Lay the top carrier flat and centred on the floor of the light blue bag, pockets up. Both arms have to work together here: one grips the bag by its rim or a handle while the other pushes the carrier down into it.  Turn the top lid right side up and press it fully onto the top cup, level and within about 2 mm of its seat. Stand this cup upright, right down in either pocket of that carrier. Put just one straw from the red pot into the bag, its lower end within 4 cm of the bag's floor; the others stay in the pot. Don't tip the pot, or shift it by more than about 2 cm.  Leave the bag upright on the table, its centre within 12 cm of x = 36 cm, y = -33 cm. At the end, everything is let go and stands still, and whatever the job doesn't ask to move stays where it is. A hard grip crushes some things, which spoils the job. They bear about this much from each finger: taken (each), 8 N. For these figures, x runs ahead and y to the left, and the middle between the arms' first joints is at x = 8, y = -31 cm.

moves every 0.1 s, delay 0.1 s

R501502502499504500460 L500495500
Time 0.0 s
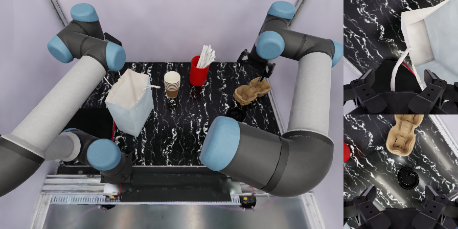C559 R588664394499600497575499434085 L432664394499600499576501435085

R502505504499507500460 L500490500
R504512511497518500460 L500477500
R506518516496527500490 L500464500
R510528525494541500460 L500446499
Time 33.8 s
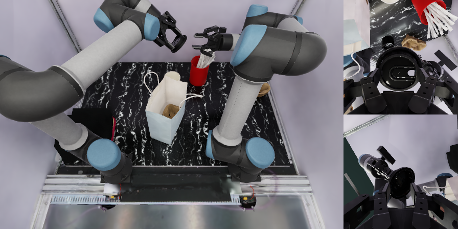C559 R528641426403488481496592461037 L507637418568570480546479586065

R512507520471491460500 L493518501519535516490
R513508521467494455500 L492521501522540518490
R514509522464496451500 L491523502524543520490
R514511523462501447500 L491523502526546521490
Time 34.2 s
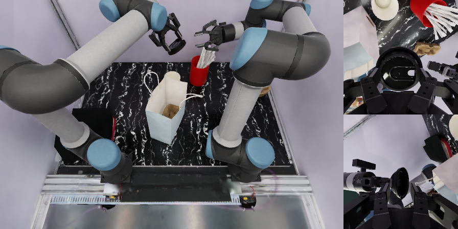C559 R530643430404511473526578442037 L506641418551582475572475565065

R515512524460505444500 L491524503526547522490
R516513525460510441500 L491523503527547522490
R517514526461515438500 L491523504527547522490
R517515528463520437500 L491525504526546521490
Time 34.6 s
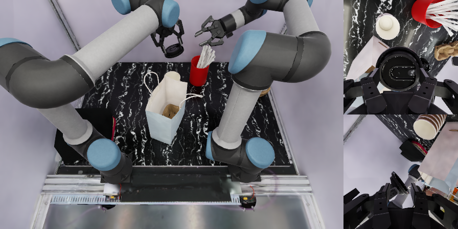C559 R533646434414538466549544425037 L503647419526594480594480527065

R518515529465525436500 L491527504525544521490
R519517530469530435500 L493536502521537517490
R519518532472535435500 L494545500517530514490
R520521534477539436500 L496556497511521509490
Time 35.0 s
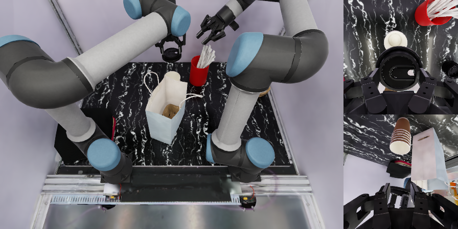C559 R537650439433565464546499411037 L502655420506600494599494490065

R521524535482542438500 L497564495507513506490
R522526537488543441500 L498563494504507503490
R523528538494543443500 L498560494502504502490
R522529538499540450500 L498548495
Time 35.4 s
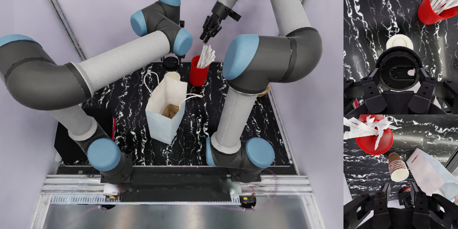C559 R542656447461587470508470405037 L501669419500600499598499479065

R521529536503536456500 L499537496
R516529528505528467500 L499525497
R511530520505521476500 L499516498
R507527511503513485500 L499510499
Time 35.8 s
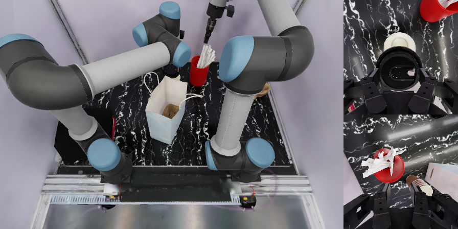C559 R546664455487597479470477407037 L501677418500600499598500478065

R503524505502508491500 L499506499
R501517502501504495500 L499504499
R500511500500502498500 L499503499
R500507500
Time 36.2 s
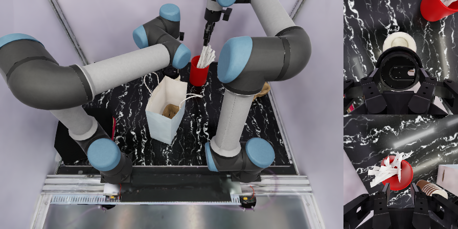C559 R547668456492598481465480409037 L501678417500600499598500478065

R500504500
R500503500
R500502500
hold
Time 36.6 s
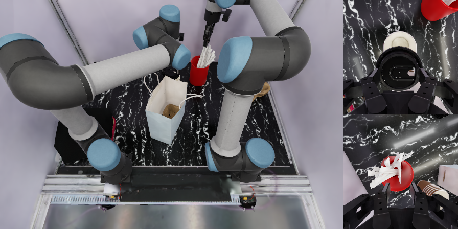C559 R547669456492598481464479409037 L501679417500600499598500478065

hold
hold
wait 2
R499505499501500500489 L501502504
R498510498501500500489 L502506507
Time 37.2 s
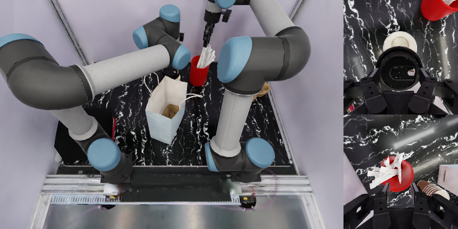C559 R547669455492598481464479409037 L501679417500600499598500478065

R497520496500500500489 L504514515
R496528495 L506522522
R496532493 L507526524
R496535493 L506527523
